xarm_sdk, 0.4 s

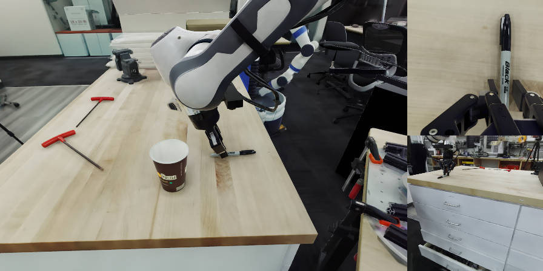R 508 186 19, -29 -28 -91, -65 76 -2, 26. Camera 270 623 408, 47 -68 -56, -82 -57 -1
arm.set_servo_cartesian([507.8, 186.5, 18.6, -178.5, -23.8, -139.7])
arm.set_gripper_position(250)

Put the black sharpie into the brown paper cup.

arm.set_servo_cartesian([509.7, 192.2, 11.6, -180.0, -21.9, -139.8])
arm.set_gripper_position(0)
